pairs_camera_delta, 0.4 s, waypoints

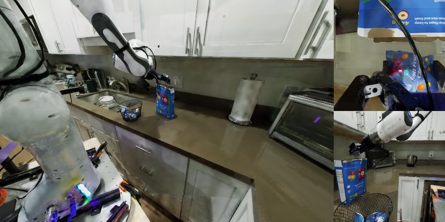R -6 -216 781, 73 13 67, -59 -37 72, 66. Camera 448, 1 -89 -45

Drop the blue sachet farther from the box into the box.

position x=-3 y=+18 z=+7 rotation rx=-0.1 ry=+0.0 rz=+0.1 grip=-27
